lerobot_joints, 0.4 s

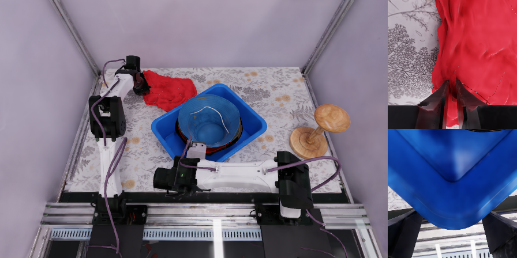R joints 81 107 86 -69 33 89, 113 30 111, 56 -9 -83, -16 -99 0, 80. L joints -1 143 121 -34 1 -27, 589 275 31, 55 -2 -84, 34 -91 24, 10. Camera -123 12 859, 51 2 -86, 0 -100 -2
{"right_j1.pos": 81.4, "right_j2.pos": 107.2, "right_j3.pos": 85.7, "right_j4.pos": -68.6, "right_j5.pos": 33.1, "right_j6.pos": 89.5, "right_grip.pos": 87, "left_j1.pos": -1.1, "left_j2.pos": 143.0, "left_j3.pos": 120.7, "left_j4.pos": -34.5, "left_j5.pos": 1.2, "left_j6.pos": -26.7, "left_grip.pos": 10}

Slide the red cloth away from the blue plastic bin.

{"right_j1.pos": 81.4, "right_j2.pos": 107.2, "right_j3.pos": 85.6, "right_j4.pos": -68.6, "right_j5.pos": 33.1, "right_j6.pos": 89.5, "right_grip.pos": 87, "left_j1.pos": -1.2, "left_j2.pos": 141.9, "left_j3.pos": 121.1, "left_j4.pos": -34.0, "left_j5.pos": 1.0, "left_j6.pos": -26.8, "left_grip.pos": 0}
